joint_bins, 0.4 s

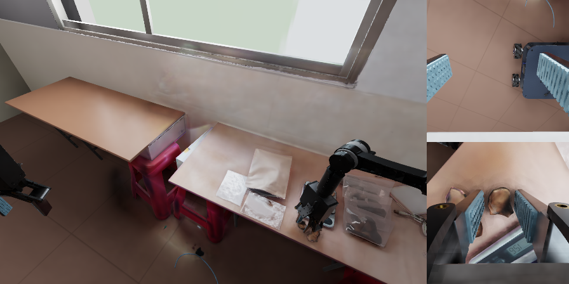R joints -22 42 -81 78 72 -76, 475 -342 19, 0 0 -100, 93 37 0, 34. L joints -22 6 -110 80 -111 152, 364 445 315, -3 1 -100, 1 -100 -1, 84. Torso joints 135. Base. Camera 107 4 764, 75 -1 -66, -1 -100 0

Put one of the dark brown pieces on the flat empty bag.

131 126 125 129 131 128 107 128 128 128 128 128 128 255 128 128 128 128
